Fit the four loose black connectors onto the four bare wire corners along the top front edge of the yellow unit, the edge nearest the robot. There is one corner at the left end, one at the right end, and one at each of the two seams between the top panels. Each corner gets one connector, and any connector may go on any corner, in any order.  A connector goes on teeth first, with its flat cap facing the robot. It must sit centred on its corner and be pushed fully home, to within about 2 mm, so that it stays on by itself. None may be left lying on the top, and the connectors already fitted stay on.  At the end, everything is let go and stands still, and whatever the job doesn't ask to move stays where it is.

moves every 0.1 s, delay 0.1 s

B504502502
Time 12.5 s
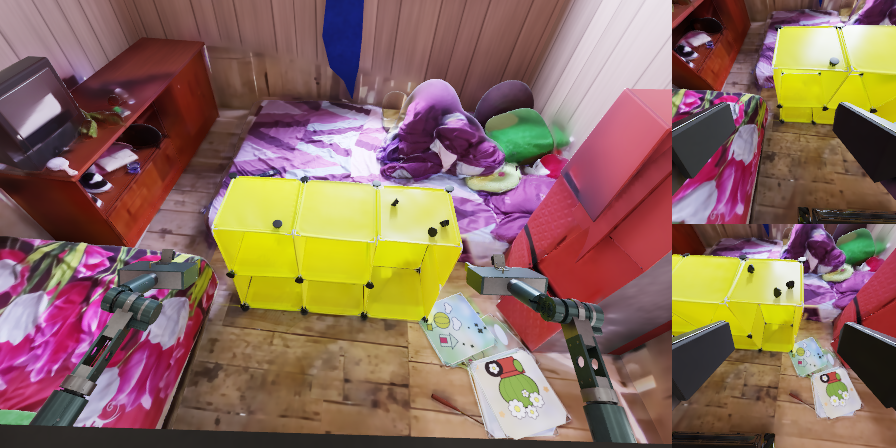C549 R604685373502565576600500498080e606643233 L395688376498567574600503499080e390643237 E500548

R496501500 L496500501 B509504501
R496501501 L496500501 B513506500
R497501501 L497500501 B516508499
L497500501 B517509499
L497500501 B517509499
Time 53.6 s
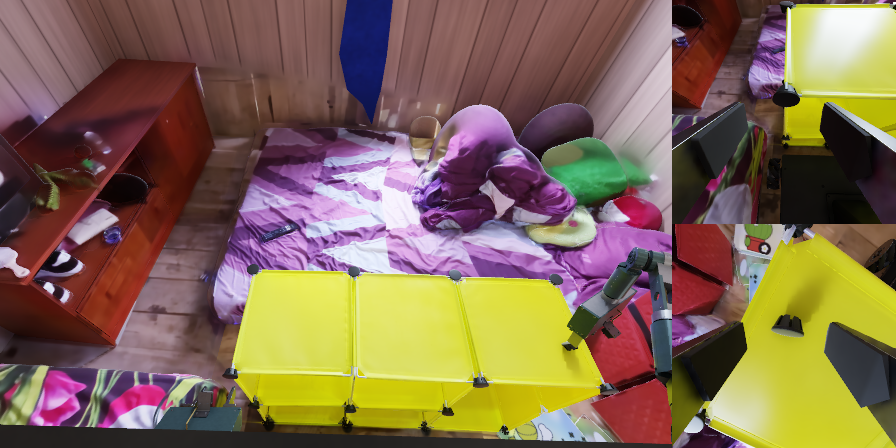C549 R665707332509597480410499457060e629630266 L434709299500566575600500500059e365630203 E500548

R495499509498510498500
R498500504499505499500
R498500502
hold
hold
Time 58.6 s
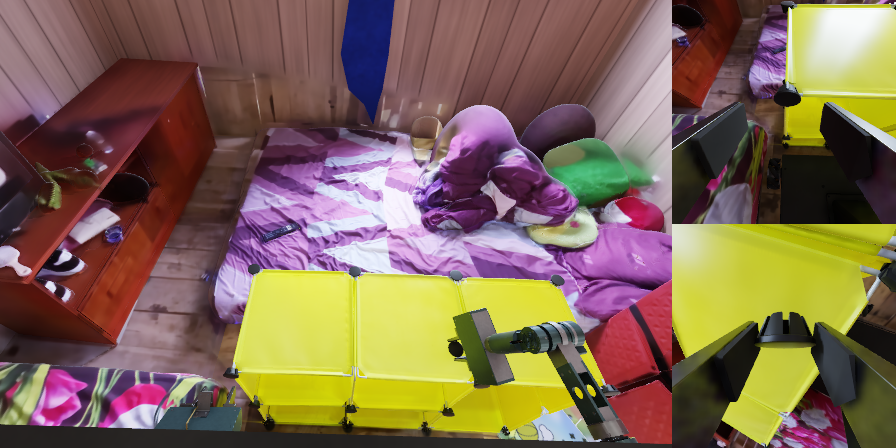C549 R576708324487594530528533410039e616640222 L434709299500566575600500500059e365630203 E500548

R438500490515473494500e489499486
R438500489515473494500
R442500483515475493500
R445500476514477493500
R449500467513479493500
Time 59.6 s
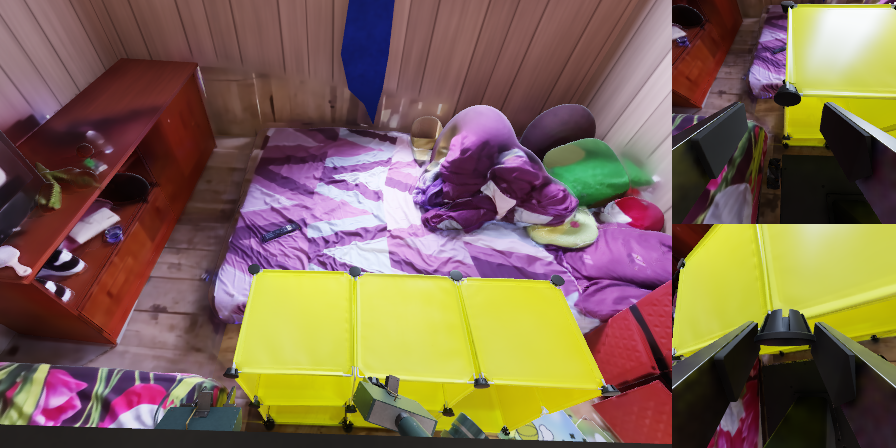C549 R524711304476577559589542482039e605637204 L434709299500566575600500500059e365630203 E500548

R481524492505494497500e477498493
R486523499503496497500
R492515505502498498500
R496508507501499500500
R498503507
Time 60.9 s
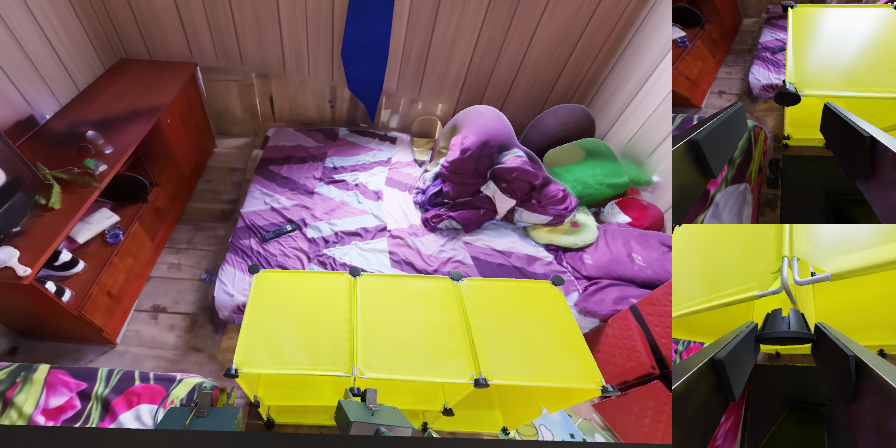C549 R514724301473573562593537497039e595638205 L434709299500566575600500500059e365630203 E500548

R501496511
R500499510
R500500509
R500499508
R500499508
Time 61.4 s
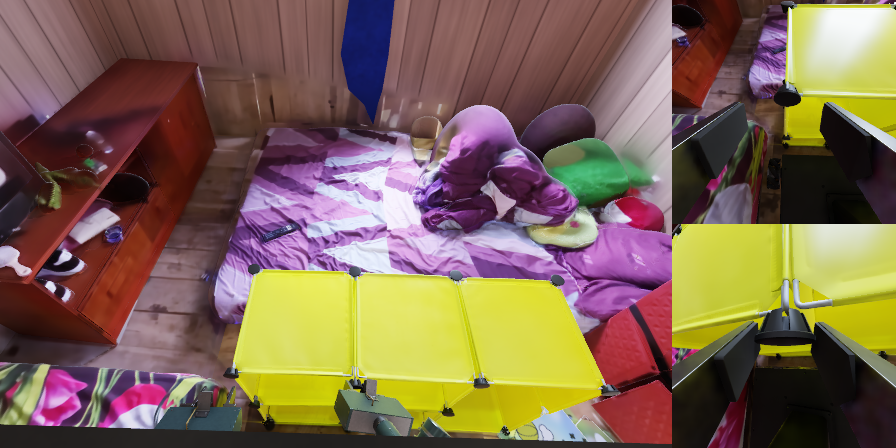C549 R514723306474574562593537495039e595639208 L434709299500566575600500500059e365630203 E500548

R501500508
R501500507
R500500507
R500499506
R500499505
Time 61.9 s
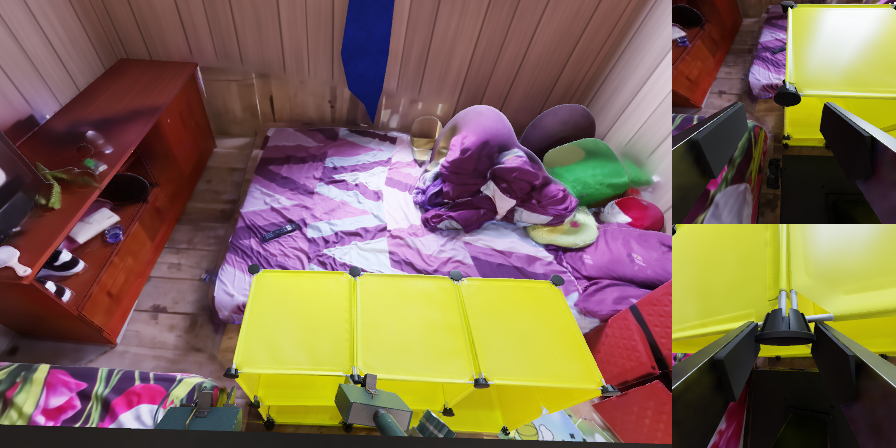C549 R515724309474574562593537495039e595640211 L434709299500566575600500500059e365630203 E500548

R500499504
R500499503
R500500502
hold
hold
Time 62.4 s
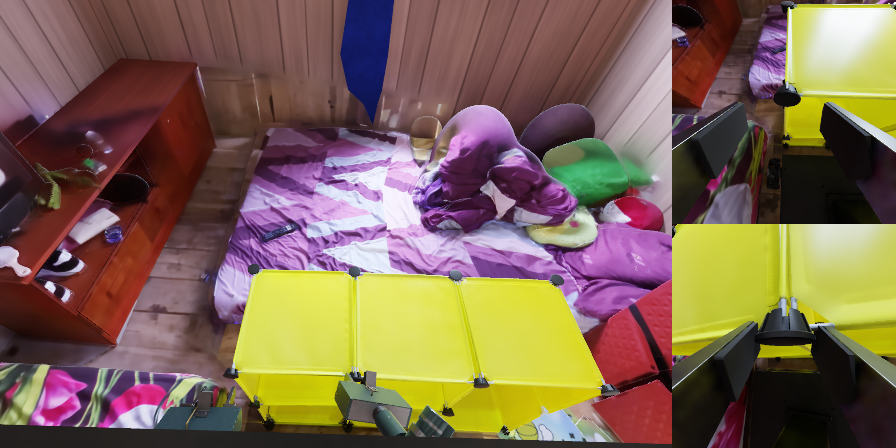C549 R515724310474574562593537495039e595640212 L434709299500566575600500500059e365630203 E500548

hold
R501499501500500500514
R500499500500500500508
hold
hold
hold
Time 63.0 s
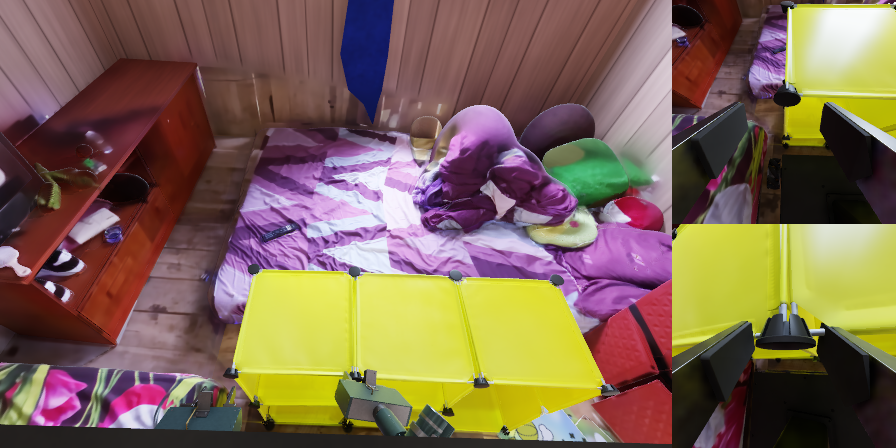C549 R515723311474574562593537495048e595640212 L434709299500566575600500500059e365630203 E500548

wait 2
R501497498
R502495495
R502486488
R502479482
R500474481500500500510
R498471480500500500510
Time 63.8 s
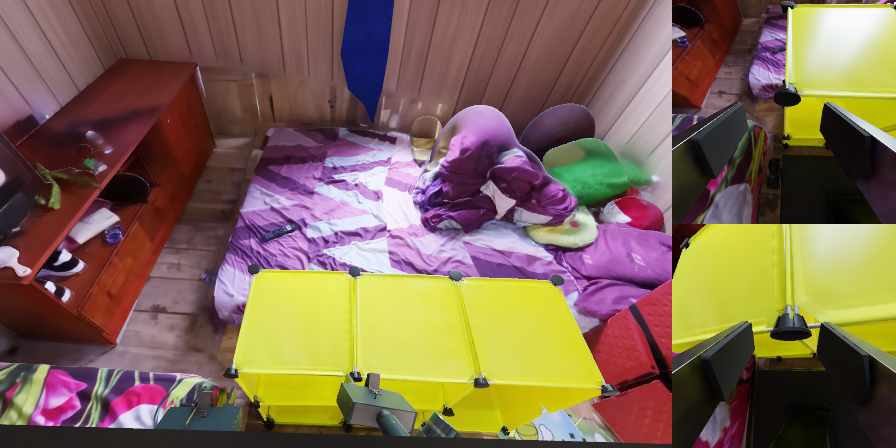C549 R516716307474573563593537495051e597639207 L434709299500566575600500500059e365630203 E500548

R497478484500500500506
R497486490
R499492496
R500498498
hold
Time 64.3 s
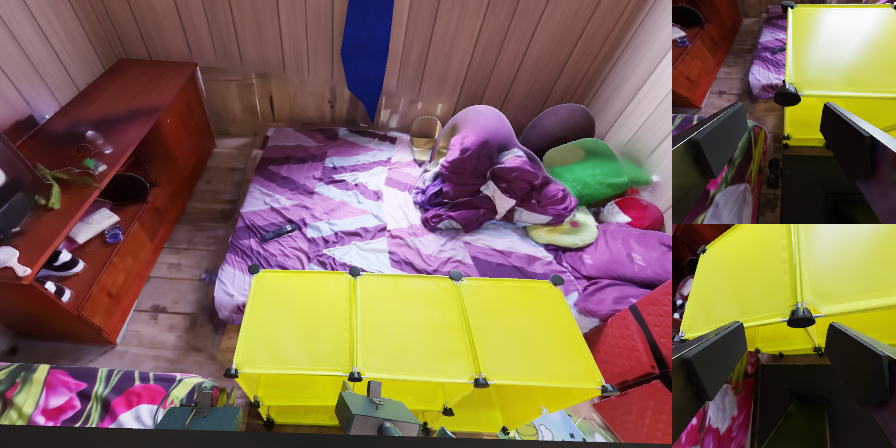C549 R515707301474573563593537494060e598636201 L434709299500566575600500500059e365630203 E500548

hold
hold
hold
hold
hold
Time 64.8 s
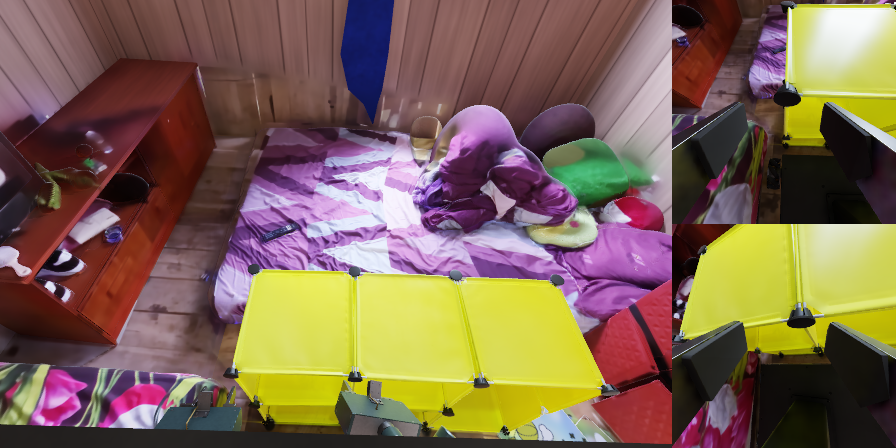C549 R515707301474573563593537494060e598636201 L434709299500566575600500500059e365630203 E500548

hold
hold
hold
hold
hold
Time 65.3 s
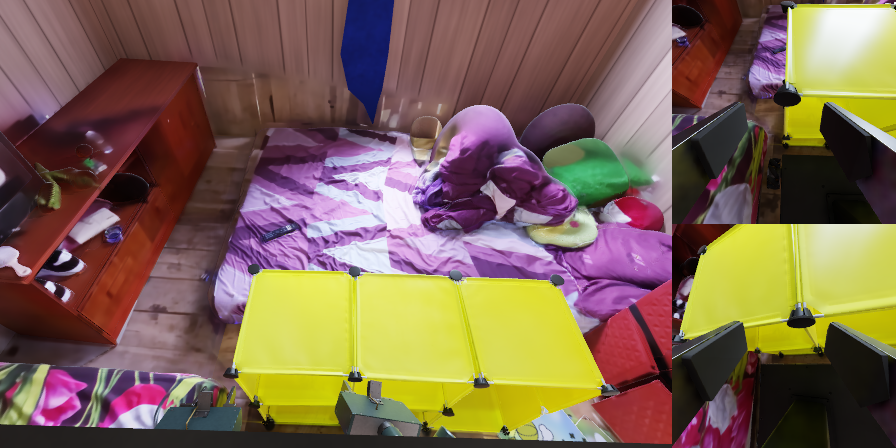C549 R515707301474573563593537495060e598636201 L434709299500566575600500500059e365630203 E500548

hold
hold
hold
hold
hold
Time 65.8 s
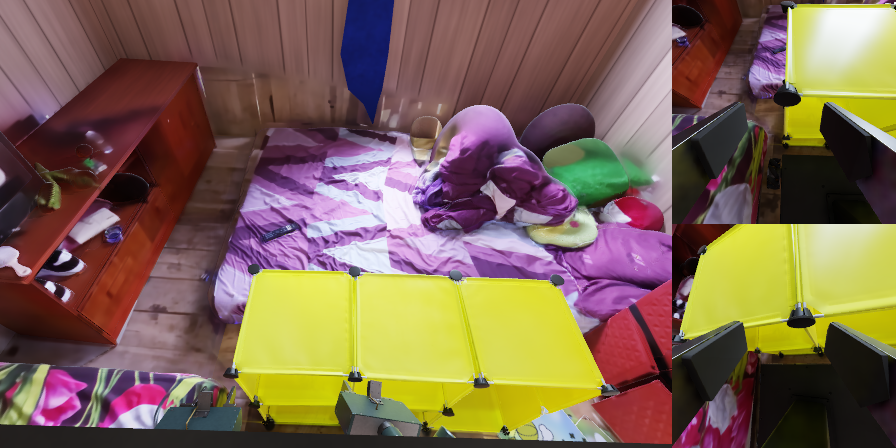C549 R515707301474573563593537495060e598636201 L434709299500566575600500500059e365630203 E500548

done
